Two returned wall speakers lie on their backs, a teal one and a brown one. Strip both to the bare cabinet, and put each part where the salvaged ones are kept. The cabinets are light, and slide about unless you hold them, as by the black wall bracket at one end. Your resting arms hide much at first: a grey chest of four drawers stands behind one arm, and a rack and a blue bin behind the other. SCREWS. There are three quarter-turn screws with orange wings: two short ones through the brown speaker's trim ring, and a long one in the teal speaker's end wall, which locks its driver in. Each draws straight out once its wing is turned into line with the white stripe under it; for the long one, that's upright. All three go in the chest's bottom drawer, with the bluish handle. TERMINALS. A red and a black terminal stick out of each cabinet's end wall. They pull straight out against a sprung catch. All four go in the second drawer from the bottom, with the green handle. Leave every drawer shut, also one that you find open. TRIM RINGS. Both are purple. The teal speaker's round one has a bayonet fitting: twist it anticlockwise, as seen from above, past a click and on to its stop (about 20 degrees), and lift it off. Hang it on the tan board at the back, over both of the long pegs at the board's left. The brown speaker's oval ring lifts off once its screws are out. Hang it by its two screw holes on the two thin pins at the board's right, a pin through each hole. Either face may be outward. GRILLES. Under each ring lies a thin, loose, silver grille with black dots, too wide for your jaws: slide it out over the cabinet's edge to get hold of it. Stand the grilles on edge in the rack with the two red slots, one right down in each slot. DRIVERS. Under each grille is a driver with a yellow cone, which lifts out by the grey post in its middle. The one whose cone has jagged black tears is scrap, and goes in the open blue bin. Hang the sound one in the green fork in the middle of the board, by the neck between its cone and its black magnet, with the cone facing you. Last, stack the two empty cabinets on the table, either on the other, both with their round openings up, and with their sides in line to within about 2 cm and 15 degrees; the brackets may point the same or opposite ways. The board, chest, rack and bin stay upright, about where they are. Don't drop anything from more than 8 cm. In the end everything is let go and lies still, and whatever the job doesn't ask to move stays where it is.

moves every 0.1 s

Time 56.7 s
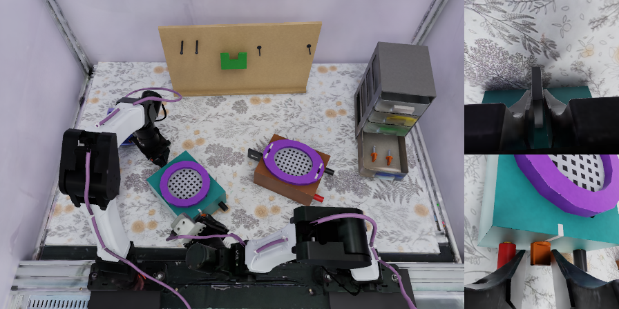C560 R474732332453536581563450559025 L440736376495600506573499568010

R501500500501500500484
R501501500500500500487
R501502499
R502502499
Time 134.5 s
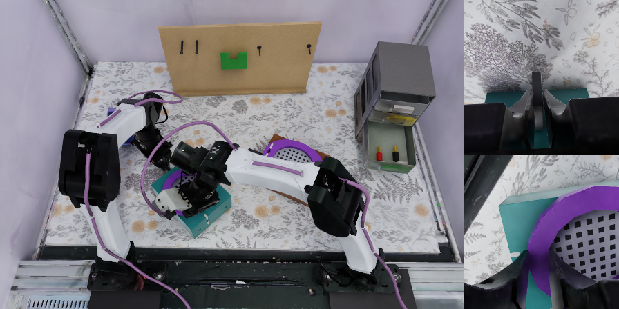C560 R471721333459588477440493580020 L442735373498600503572499569010

R499497500 L496500507503503501491
R499497500 L496499507503503501491
R499497499 L496500507503503501491
R499497499 L496500507503502501491
R499497499 L496500507503502501491
R499497499 L496500507503502502491
R499497499 L496500507503502501491
R499497499 L496499507503502501491
R499497500 L496500507503502501491
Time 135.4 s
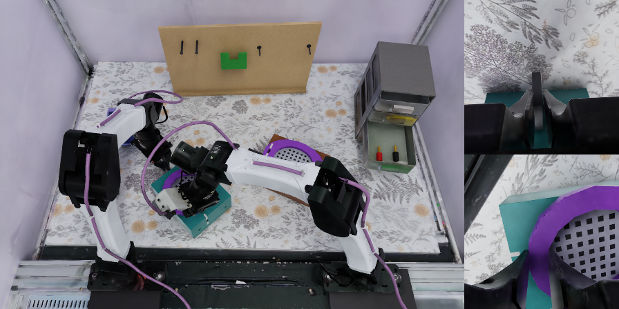C560 R471721334458588477441492580020 L442736374498600503573499569010

R499498500 L497499507502502502491
L497499506502502502491
L497499506502502502491
L497499506502502502491
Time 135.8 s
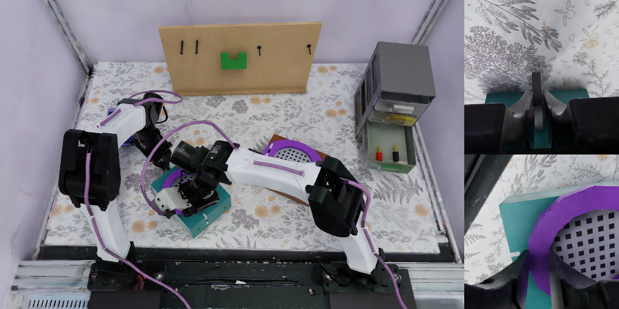C560 R471721334457588477441492581020 L442736374498600503573499569010

L497499506502501501491
L497499506502501501491
L497499506502501501491
L497499506502501502491
L497499506502501502491
L497499506502501501491
R501497501 L497499506502501501491
R501495503 L497499506502501501491
R502494505500499499490 L497499506502501502491
R503493506500498499490 L497499506502501502491
R505496506500496499490 L497498505502501501491
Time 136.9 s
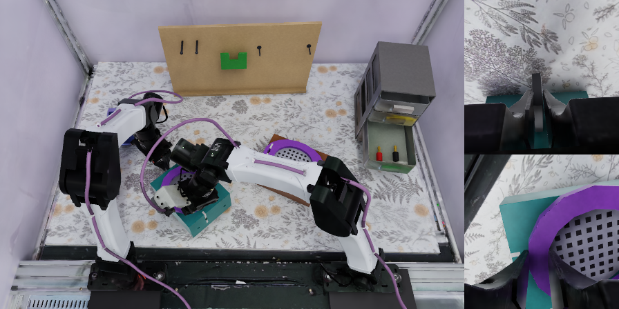C560 R470719334457587478441491581020 L442736374498600504573499568010

R507499506500495498490 L498497504
R507500507500494498490 L498496504
R508501508500493498490 L498497503502502501491
R507501507500493498490 L497497503502502502491
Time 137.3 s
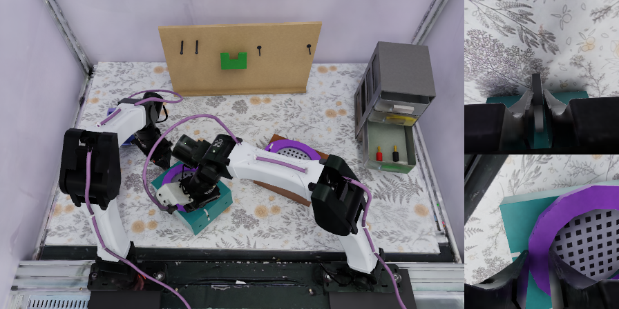C560 R472718336457587476439491579020 L442736375498600504572498569010

R507502507500492498490 L496498501502502502491
R505503505500493497490 L496498501501503502491
R504503504500494498490 L496498501501503502491
R503504502500495498490 L496498500501503502491
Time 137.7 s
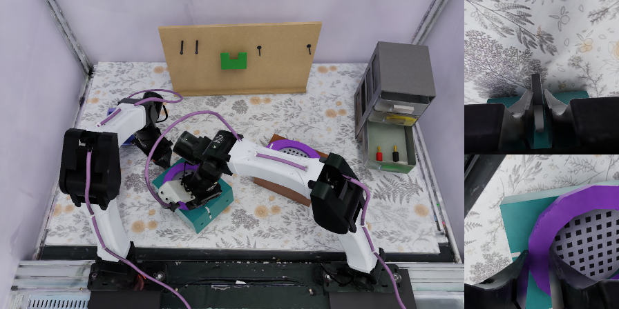C560 R472717337458587475438492578020 L442736375498600505572498570011

R503504502501495498490 L496498500501503502491
R503504502501495498490 L496498499501503502491
R503504502501495498490 L496498499501503502491
R502504501500496498490 L496498499501503502491
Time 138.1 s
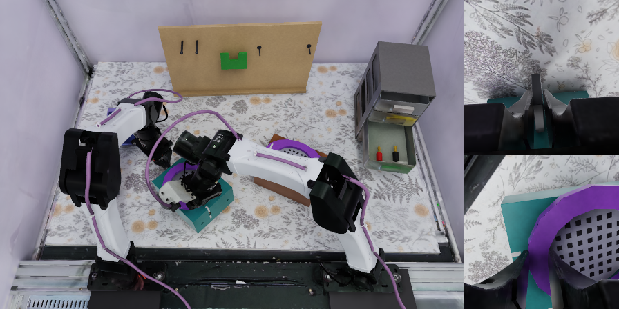C560 R473717337459588475436492576020 L442736376499600505571497570011

R502503501500497498490 L496498498500504502491
R501503500 L495498497500504502491
R501502500 L495498497500503502491
R501502500 L496498497499503502491
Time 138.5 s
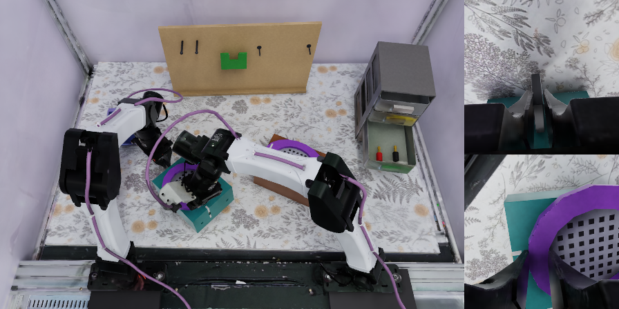C560 R473718337460588473433492574020 L442736376499600506572497569011

R501502500 L496498496499503502491
R502502500 L496498496499502502491
R502503501 L496498497
R502503501 L496498497
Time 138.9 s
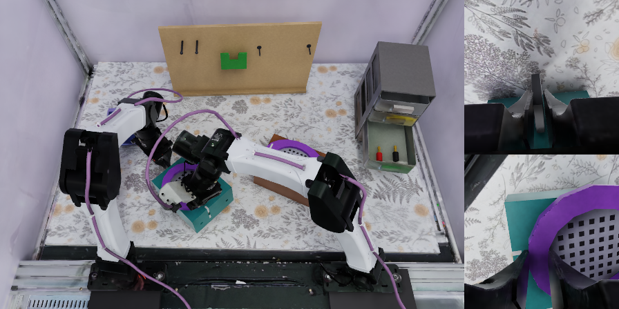C560 R472717337460587473433492574020 L442736376499600506573497568011

R502503501 L496498497
R502504501501501500490 L497498497
R502506500503501502490 L497498497
R502507500504501503490 L497498497499503502491
R503507500505500504490 L498498497499506501491
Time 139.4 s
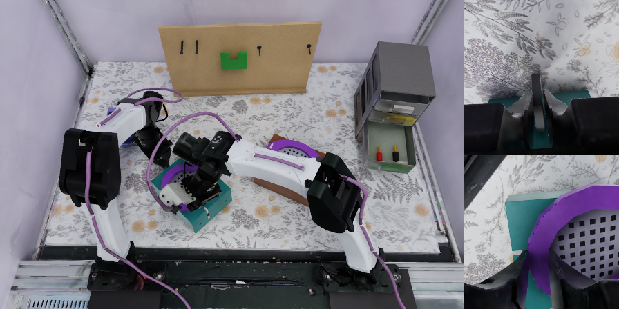C560 R472719337458587474433490574020 L441736377497600507574498567011

R506503502505500503490 L501498496499507500490
R508503505504499502490 L501498495498508500490
R510502507503499501490 L501499495498506500490
R511502509503498501490 L502499495498505499490
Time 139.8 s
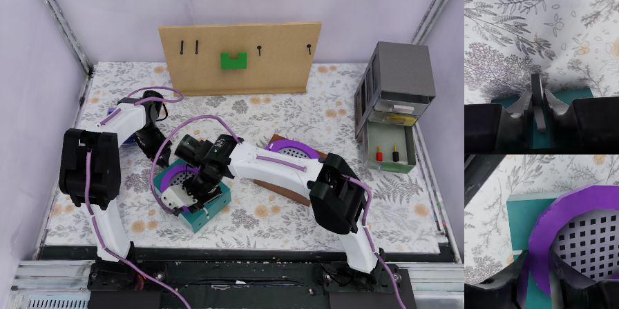C560 R472720337456586474432487572020 L441736377496600508578498563012

R511501508 L502499495498503499490
R511501508 L503499495498502499490
R510500507 L503499494498502499490
R510500507 L503499495
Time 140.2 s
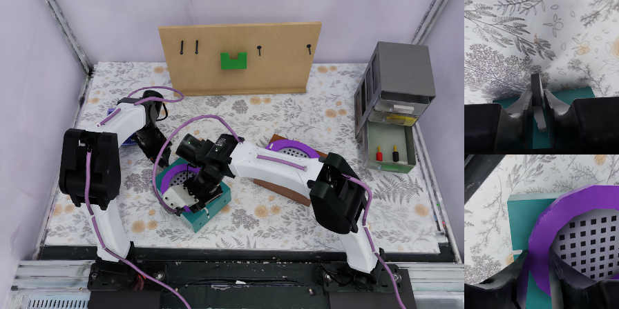C560 R472720337456586474431487571020 L440736377496600508578498562013

R510500507 L503499494
R510500507 L503499494
R509499507 L503500494
R507499506501503499490 L503500494
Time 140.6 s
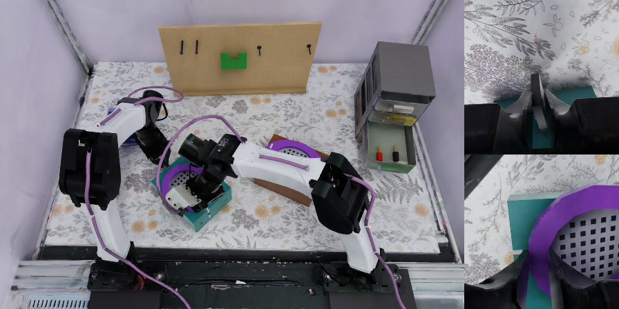C560 R473720337456586474430485570020 L440736377496600508579498561013

R506499505501503498490 L503500494
R506499505501503498490 L503500494
R506499505501503498490 L503500494
R506499505501503498490 L503500494
R506499504501503498490 L503500494
R506499504501503498490 L503500494
R506499504501503498490 L503500494497501499490
R506499504501503498490 L503500494497501499490
R506499504501503498490 L503500494
R506499504501503498490 L503500494497501499490
R506499504501503498490 L503503495
R506499504501503498490 L502506496
R505499504501503498490 L502509496
R505499504501503498490 L502512497
R506498505501502498490 L502512497
R506498506 L502511497
R506497508 L502511497497501499490
R506497508500501498490 L502511497497500499490
R505497508 L502511496497500499490
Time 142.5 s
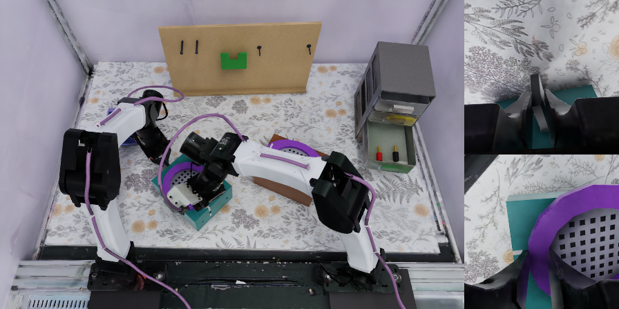C560 R473720339455585474430485570020 L440736378496600509579497561014

R505496508500500498490 L502512495496500499490
R504496508499500498490 L502512494496500499490
R503496509 L502512494496500499490
R502497507 L501512494496500499490
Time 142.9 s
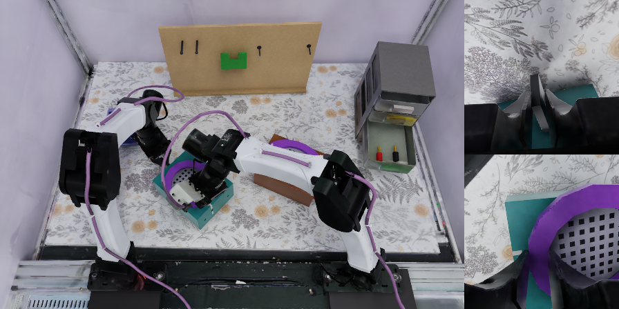C560 R475720340456585473429485569020 L440736378497600509579497561014

R500498505 L501512494496500499490
R499499504 L501512494496500499490
R499499504 L501512494496500499490
R499499504 L501512494496500499490
R499499504 L501512494496500499490
R499499504 L501512494496500499490
R499499504 L501511494496500499490
R499499504 L501512494496500499490
R499499504 L501512494496500499490
R499499504 L501511494496500499490
R499499504 L501512494496500499490
R499499504 L501512494496500499490
R499499504 L502508493496499499514
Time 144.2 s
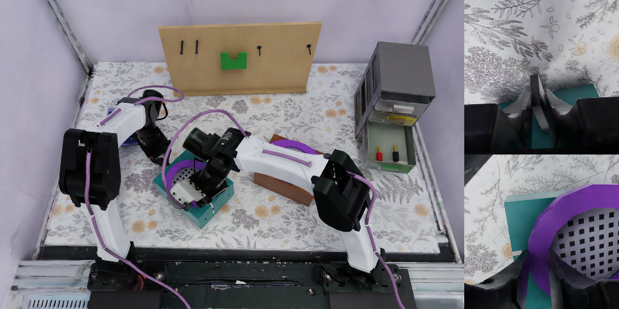C560 R475719340456585473429485569020 L440736378497600509579497561014

R499499504 L502504492495498499513
R499499504 L505504491495494497512
R488497504 L518503486493486491500
R481497503502498505490 L528504483492483487500
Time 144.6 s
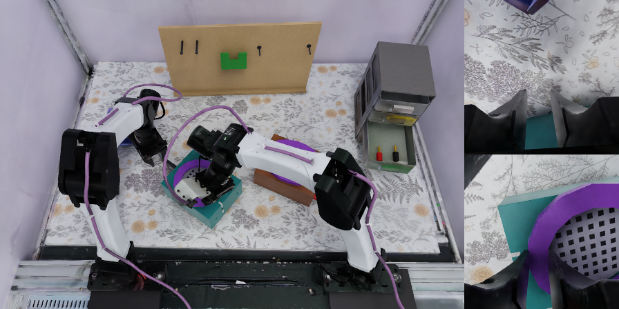C560 R480719341462588472431493572020 L435736379488599511581503559026

R479499502502497506490 L534504481491481485500
R479501503503497506490 L536504479490479484500
R482501503503497506490 L537505476489478483500
R484500501503497506490 L537505477490481483474
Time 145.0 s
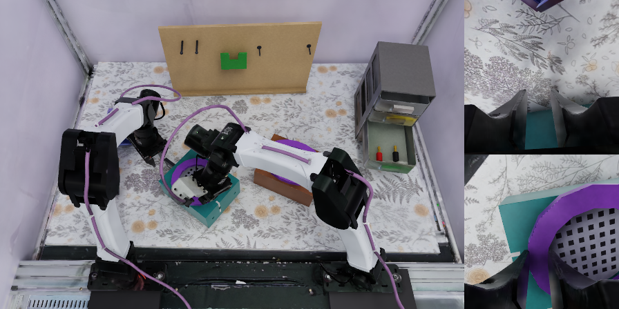C560 R478720341461588472431492572020 L435736378488599510575503566022

R487500501502497505490 L536505478490484484474
R491499501502498504490 L536504479490487484484
R494498501501498503490 L535503479491488484500
R496497501501498503490 L534503480491489484500
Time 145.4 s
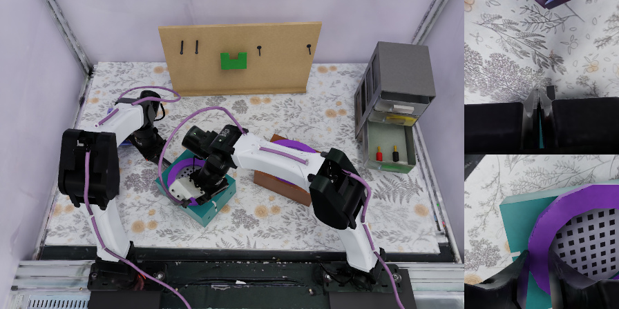C560 R476720342459587473430489571020 L436736378488599509572503569000

R498497500 L534503481491489484500
R498497499 L532502483492490484500
R499497499 L529501487494491486500
R499497499 L525501492495492487500
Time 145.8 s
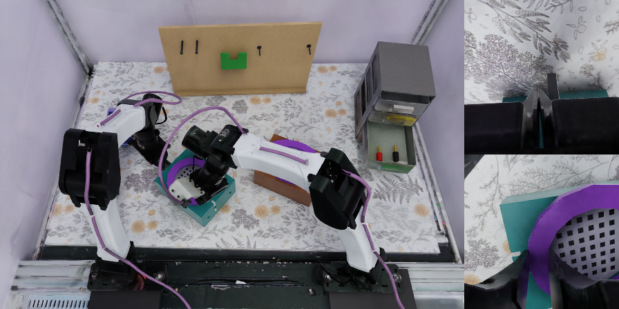C560 R476720342459587473430489570020 L439737374493600503569503572000

R499498499 L520500496497493489500
R499497499 L515500500499495491500
R500498499 L511500502500497493500
R499498499 L508500503500499495500
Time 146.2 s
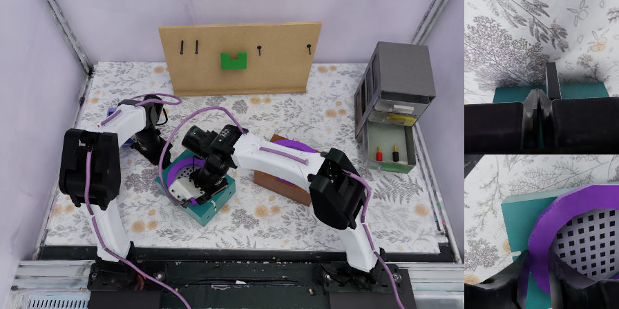C560 R476720342459587473430488570020 L443737372499600500565501576000

R500498499 L505501503
R500498499 L502501503
R500498499 L500500503
R500498499 L499500504
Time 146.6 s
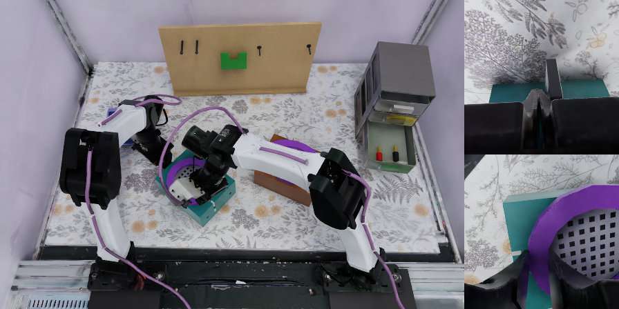C560 R476720342459587473429488570020 L444737372501600499565500576000

L498499504
L498499504
R500498500 L498499504
R501498500 L499499504
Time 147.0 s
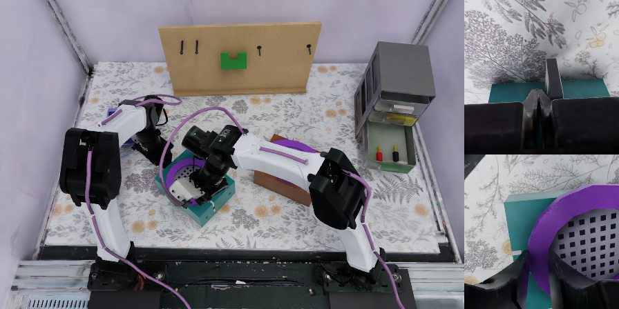C560 R475720342458587473429488569020 L444737372501600499565500576000

R501498500 L499499503
R501498500 L499499503
R501497500 L499499503
R501498500 L500499502
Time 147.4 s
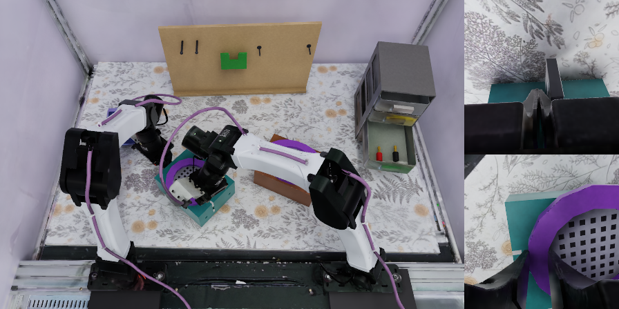C560 R475720342458586473429488569020 L444737373502600500565499576000

R502498500
R502498500
R502498500
R502498499
R501498499 L498492499
R501498499 L496485498499500501500
R502498500 L495476501
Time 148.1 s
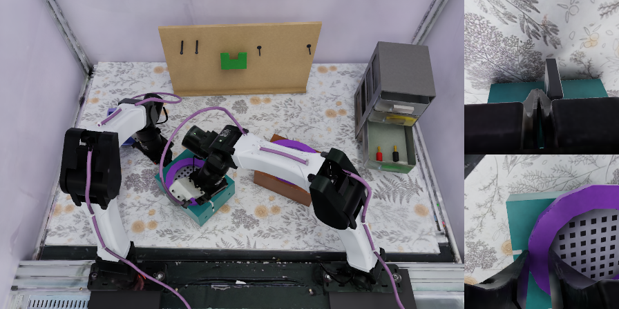C560 R475720342458586473429487569020 L444735374502600501565498576000

L495469502500500501500
L497471502500501501538
R501502499 L498476499499501501538
R501502499 L500481499498501500532
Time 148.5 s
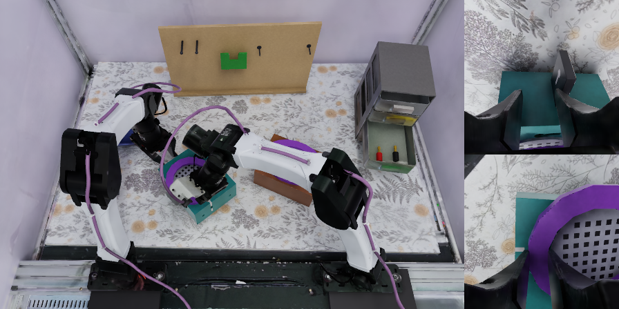C560 R475719342457586473429487570020 L444729377501600503566497575037

R501502499 L503484501
R500502500 L502490496497501500500
R501502501 L501497490495501501500
R501503502 L499502486493501501500
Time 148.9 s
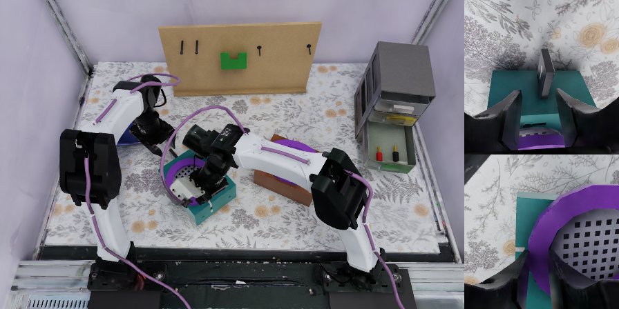C560 R475719341457586472429488570020 L445725381502600507566494575038

R501502502 L499503486493500501500
R501502502 L499503487494500501500
R501502502 L499502488495500501500
R501502502 L499501490496500500500
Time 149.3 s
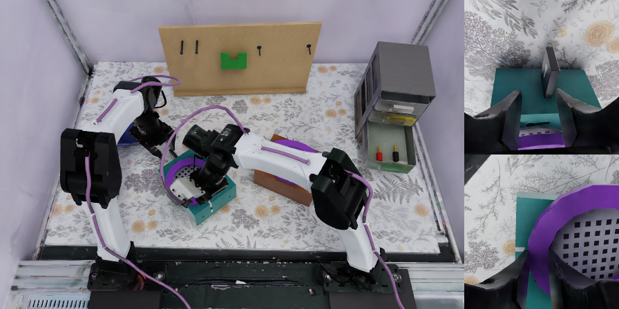C560 R475719341457586472429488570020 L444725379501600504566496575038

R501502502 L499501492497500500500
R501502502 L500501494
R501502502 L500501496
R500502501 L500501497
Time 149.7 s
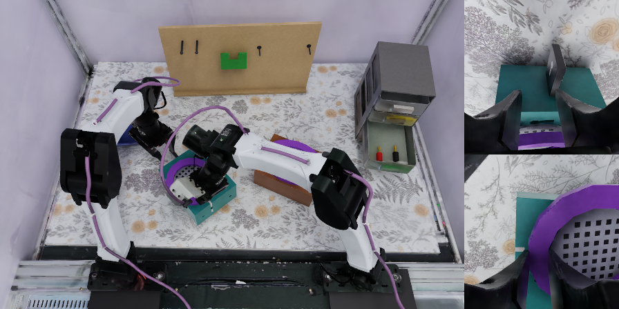C560 R475719342458586472429488570020 L444725378501600502566498575038

L500501498
L500501498
hold
hold
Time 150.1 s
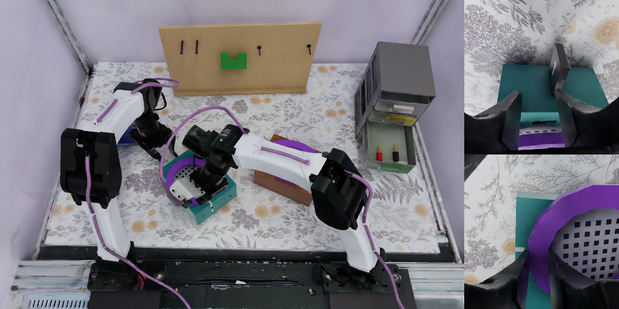C560 R476719342458586473429487570020 L444726377501600501566499575038

hold
L500498501
L500498501
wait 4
L504499503500503500500
L508500504500506500500
L513501507500509500500
L517501511501511500500
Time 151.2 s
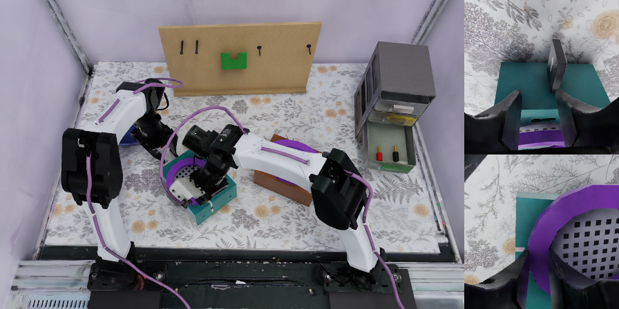C560 R476719342458586473429488570020 L446725378501600502570498572038

L516503512500511500500
L513506510499510501500
L508506507498506501500
L504505505498504501500
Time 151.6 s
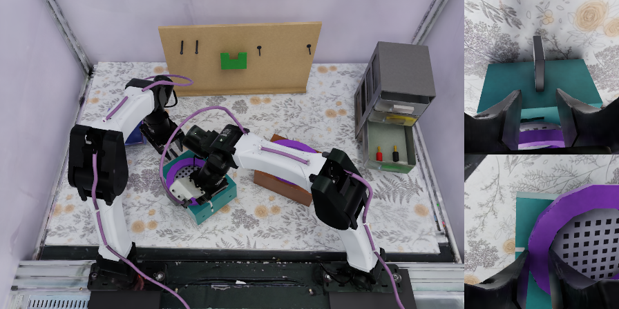C560 R476719342458586473429488570020 L450725380502600502576497565038

L501504504
L500504503
L500504503
L501504503
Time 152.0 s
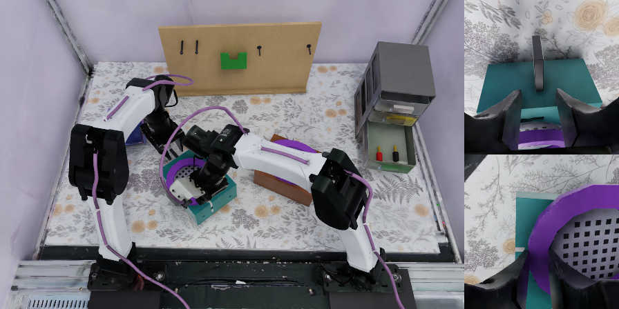C560 R476719342458586473429488570020 L450726380502600502576498565038

L500504503
L500502502
hold
hold
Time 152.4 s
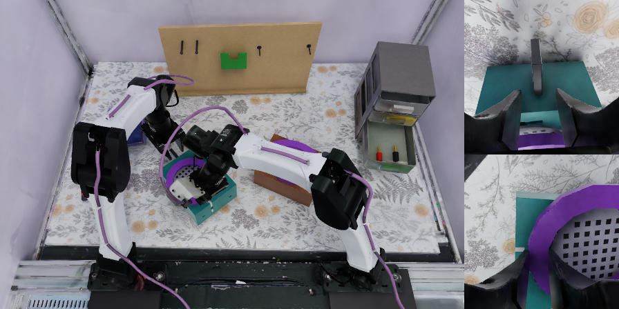C560 R476719342458586473429488570020 L450726380501600501577499564038

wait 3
L501507502501500500500
L501514503502500500500
L501521500
L501528496499500500500
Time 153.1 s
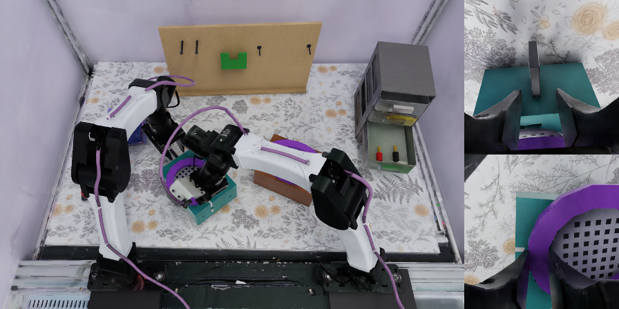C560 R476719342458586473429488570020 L451729380501600501577498564038

L500529495
L501527499
L501520500
L501513500
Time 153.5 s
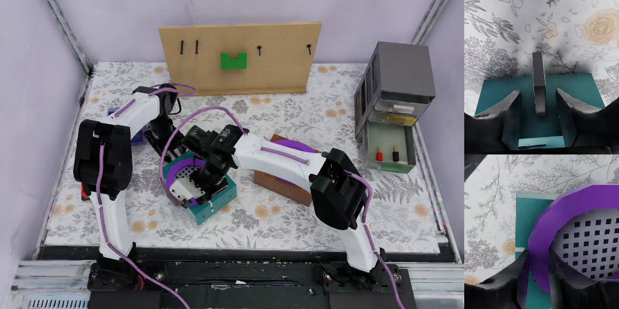C560 R476719342458586473429488570020 L451735379501600499577499564038

L501508501
L500506500
L500506498
L500506498
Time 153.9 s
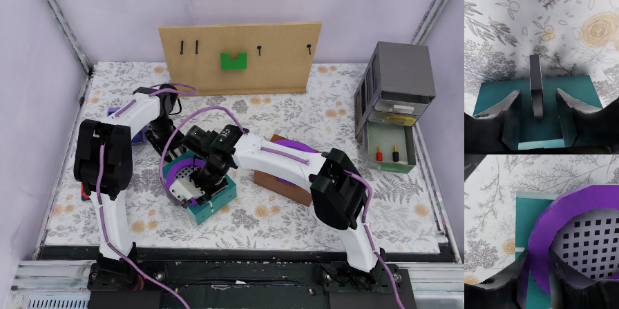C560 R475719342458586473429488570020 L451735380501600500577499564038

L500505498
L500503499
hold
hold
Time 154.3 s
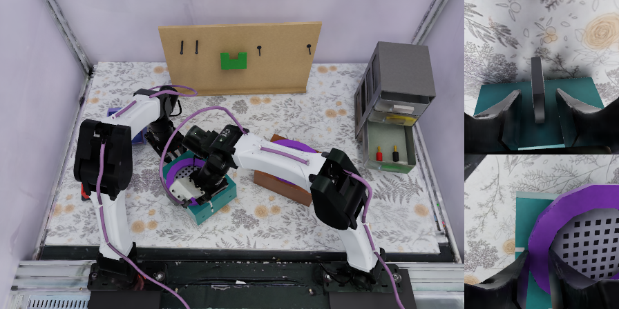C560 R475719342458586473429488570020 L451736379501600500577499564038

hold
hold
L500500499500499500463
L500500499500499500463
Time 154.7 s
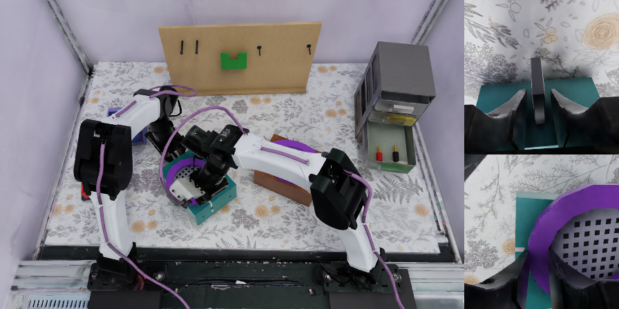C560 R475719342458586473429488570020 L451736379501600500577499564018

L500500500500499500475
L500499500500500500491
L500499500500500500491
L500499500500500500491
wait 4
R502500502500501500490 L499499499500502500491
R503499505500503499490 L498499498
R504499506500504499490 L497499497500503500491
R505499507500504499490 L496499497500504500491
R506499508500505499490 L495499496500505500491
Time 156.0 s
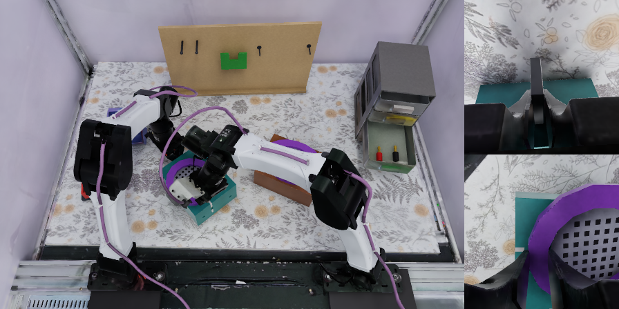C560 R475719342458586473430488570020 L451737379501600500576499565010

R507499510500506499490 L494499495500506500491
R508499512501507498490 L494499494500508501491
R510499514501507498490 L493499493500509501491
R511499516501507498490 L493498493500508501491
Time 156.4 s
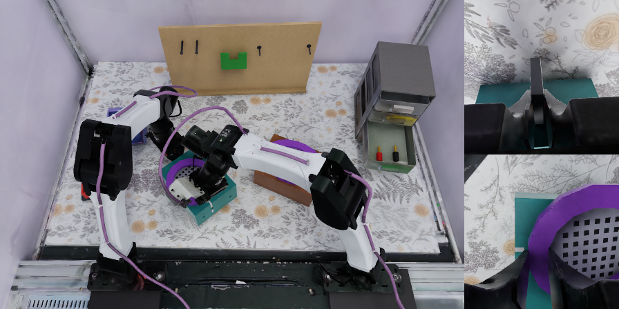C560 R475719342458586473430488571020 L451737379502600501577498564010

R512499518501508498490 L493498493500508501491
R512499517501508498490 L493498494500508501491
R512499517502508498490 L493498494500508501491
R512499517502508498490 L493498494500508501491
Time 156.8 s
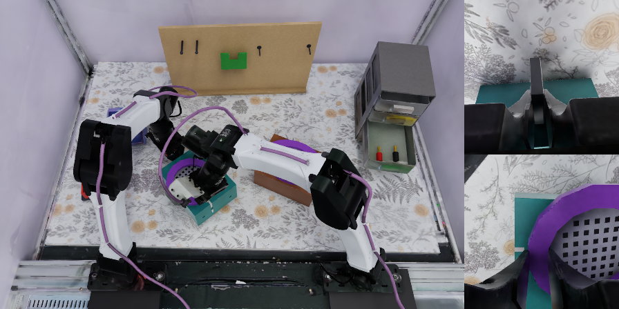C560 R475719342457586473431488571020 L451737379502600501577497564010

R512499517502507498490 L493498494500508501491
R512499517502507498490 L493498493500507501491
R512499517502507498490 L493498493499506502491
R512499517502507498490 L493499493498505502491
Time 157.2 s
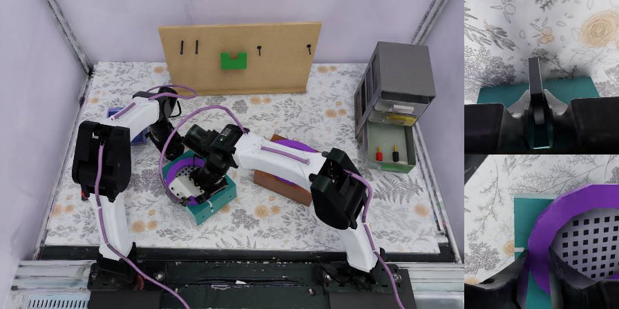C560 R475719342456586472432489572020 L451737380503600504579495561011

R512500515502506498490 L494499493498504502490
R511500514503505497490 L494499493497504502490
R511500513503505497490 L494499492497504502490
R511499512503505497490 L495499491497504502490
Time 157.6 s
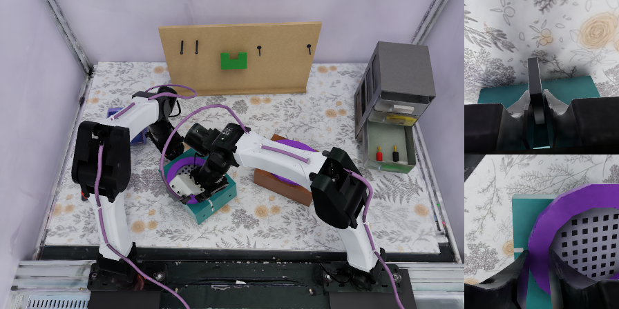C560 R475719343455585472433489573020 L451737380503600504579495561012

R511499512503504497490 L495499491497504502490
R511499511503504497490 L495499491497503502490
R511499511503504497490 L495499491497503502490
R511499511503504497490 L495499491496503502490
R511499511503504497490 L495499491496503502490
R511499511503504497490 L495499491496504502490
R511499511503504497490 L495499491496503502490
R511499511503504497490 L495499491496503502490
R513499509503504497490 L494499492496504502490
R515499507503504497490 L493499493496504502490
R517499505503504496490 L492499494496505502490
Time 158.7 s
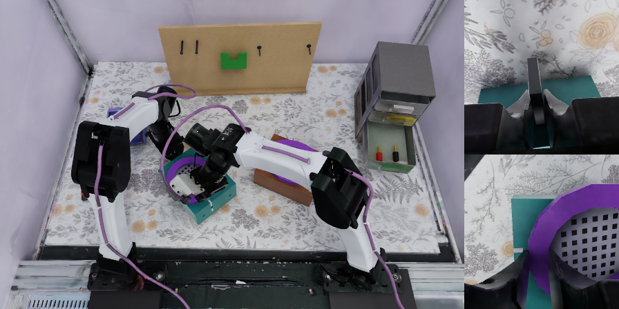C560 R475720343454585473433488573020 L451737380503600505580495560012

R519498504503504496490 L492499495496505502490
R521498502503504495490 L492499496496505502490
R522497500502504495490 L491499497496504502490
R522497500502504494490 L492499497496503502490
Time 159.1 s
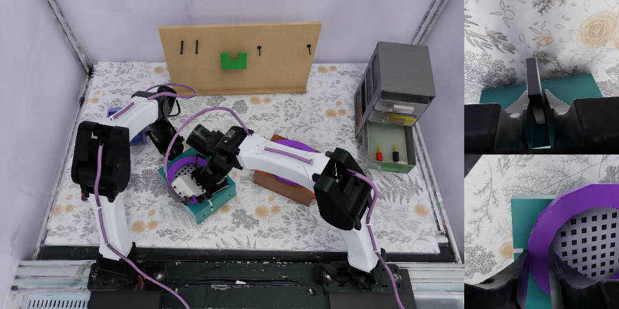C560 R475720343452584474434485573020 L450736380503600505581495558013

R522497500501504493490 L492500497496503502490
R522497500501504492490 L492501497496502502490
R522497500500504492490 L492501497496502502490
R523497500500504492490 L493501497496501502490
R523497500500504492490 L493501497496501502490
R523497500500504492490 L493501497496501502490
R523497500500504492490 L493501497496501502490
R523497500500504492490 L493501497496501502490
R523497500500504492490 L493501497496501502490
R523497500500504492490 L493501497496501502490
R523497500500504492490 L493501497496501502490
R522497500500504492490 L493501497496501502490
R500500500500500500490 L500500500500500500490
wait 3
R500500501500500498490 L501500501500498500490
R498499501 L503500502500496500490
R496498500499500497490 L505500502500494500490
